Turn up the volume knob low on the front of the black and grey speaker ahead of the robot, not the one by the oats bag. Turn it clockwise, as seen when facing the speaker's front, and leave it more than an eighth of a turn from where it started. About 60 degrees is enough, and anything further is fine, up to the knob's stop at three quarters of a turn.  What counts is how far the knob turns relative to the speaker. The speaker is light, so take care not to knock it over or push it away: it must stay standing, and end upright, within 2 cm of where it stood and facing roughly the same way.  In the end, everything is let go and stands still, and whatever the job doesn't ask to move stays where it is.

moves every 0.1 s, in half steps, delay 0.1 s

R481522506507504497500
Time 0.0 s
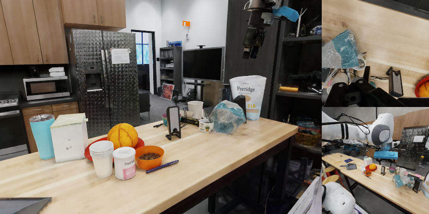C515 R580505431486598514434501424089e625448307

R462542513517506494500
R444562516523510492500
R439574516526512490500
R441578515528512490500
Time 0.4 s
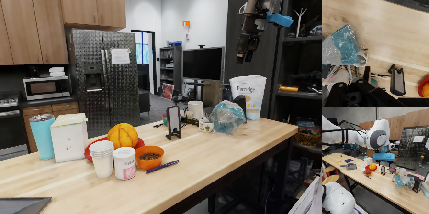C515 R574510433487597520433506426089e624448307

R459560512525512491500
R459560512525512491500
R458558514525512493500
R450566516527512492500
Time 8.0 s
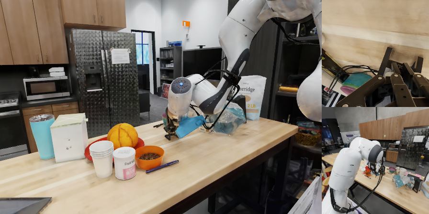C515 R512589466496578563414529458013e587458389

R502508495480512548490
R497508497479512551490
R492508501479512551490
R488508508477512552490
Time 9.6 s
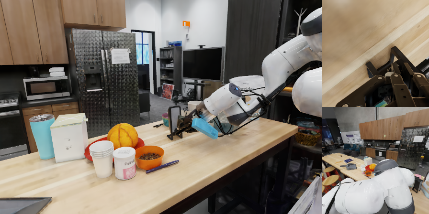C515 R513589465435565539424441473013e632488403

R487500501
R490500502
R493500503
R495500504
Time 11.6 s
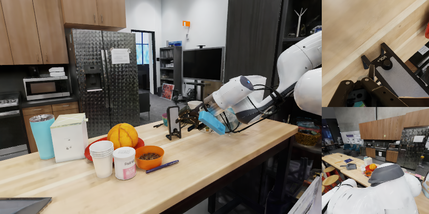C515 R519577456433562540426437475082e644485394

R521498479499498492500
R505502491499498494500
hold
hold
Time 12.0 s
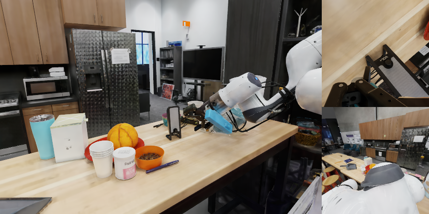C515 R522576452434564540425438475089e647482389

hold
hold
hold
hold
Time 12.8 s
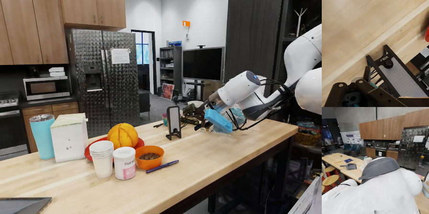C515 R523576452435565540424440474089e644478389

hold
hold
hold
hold
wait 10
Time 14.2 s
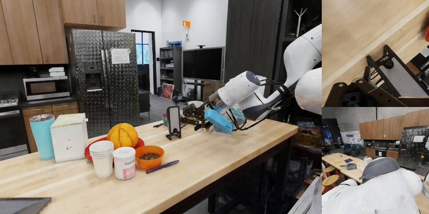C515 R523576452435565539424440475089e644479389

hold
hold
hold
hold
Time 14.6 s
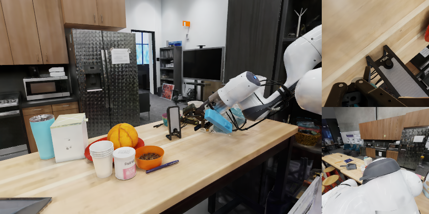C515 R522576452435565539424440475089e644479389

done
